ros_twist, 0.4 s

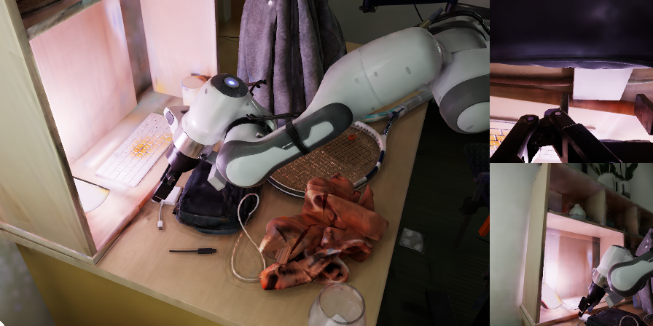R 892 -36 29, 50 -7 -86, 12 99 -1, 66. Camera 648 722 761, 5 -76 -65, -100 -7 0

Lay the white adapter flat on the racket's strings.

twist: {linear: {x: 0.000, y: -0.001, z: -0.022}, angular: {x: -0.01, y: 0.00, z: 0.00}}
gripper: {position: 0.066}
